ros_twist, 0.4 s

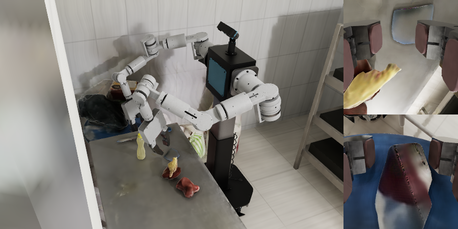R 510 -269 -155, -21 27 -94, 83 56 -2, 80. L 509 226 102, -31 -19 -93, -79 -50 36, 53. Camera 909 1477 1232, -28 -78 -56, -94 34 0

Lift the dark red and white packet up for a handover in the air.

right_twist: {linear: {x: 0.004, y: -0.013, z: 0.049}, angular: {x: -0.28, y: -0.20, z: 0.01}}
right_gripper: {position: 0.091}
left_twist: {linear: {x: 0.000, y: 0.000, z: 0.000}, angular: {x: 0.00, y: 0.00, z: 0.00}}
left_gripper: {position: 0.053}
